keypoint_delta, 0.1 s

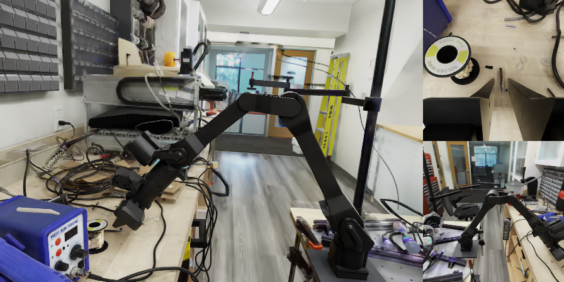R -205 350 634, -65 76 -2, -3 0 100, 17. Camera 381, 1 21 98, 100 -6 0

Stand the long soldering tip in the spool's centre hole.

R500511499500500496500499505
